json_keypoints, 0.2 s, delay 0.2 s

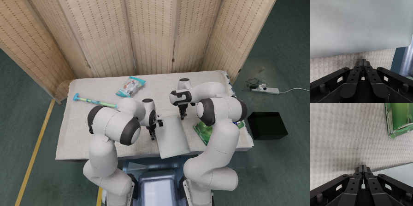R 465 -195 27, -41 -2 -91, -89 -20 40, 1. L 308 35 24, -42 -6 -91, -89 -18 42, 1. Camera -146 1 1254, 52 1 -85, -2 -100 -2
{"right": {"points": [513.8, -193.1, 136.3, 474.6, -192.9, 22.4, 455.6, -197.2, 31.0]}, "left": {"points": [358.3, 42.9, 132.7, 298.8, 33.3, 28.5, 317.6, 37.2, 19.5]}}

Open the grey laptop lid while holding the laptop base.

{"right": {"points": [530.3, -182.7, 128.2, 487.6, -183.1, 15.6, 469.9, -187.2, 24.1]}, "left": {"points": [357.2, 43.3, 133.7, 298.3, 33.6, 29.2, 316.1, 37.2, 20.8]}}
